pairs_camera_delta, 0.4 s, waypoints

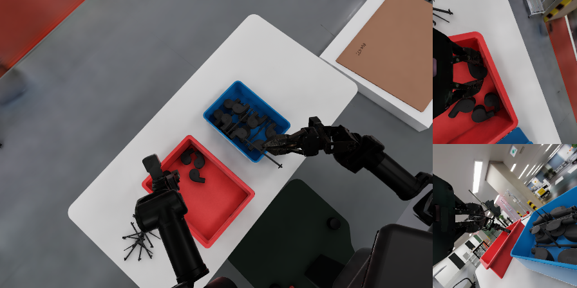R 160 8 889, -99 11 8, 13 84 53, 3. L -193 124 1069, -15 -15 98, 91 -41 8, 39. Camera 1098, -2 -23 -97

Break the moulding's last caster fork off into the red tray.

R: position x=+0 y=+0 z=+0 rotation rx=+0.0 ry=+0.0 rz=-0.1 grip=-3 | L: position x=+1 y=+3 z=+4 rotation rx=-0.4 ry=+0.0 rz=-0.1 grip=-9
